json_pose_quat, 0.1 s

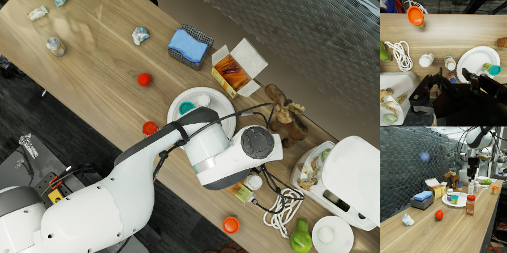R 609 -215 123, -1 0 -100, -13 99 0, 59. Camera 451 -186 1212, 11 11 -99, 72 -69 0
{"arm": {"position": [0.609, -0.215, 0.123], "rotation": [0.007, 0.064, -0.998, 0.001], "gripper": 0.059}}

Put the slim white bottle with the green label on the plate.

{"arm": {"position": [0.606, -0.215, 0.120], "rotation": [0.004, 0.069, -0.998, 0.000]}}
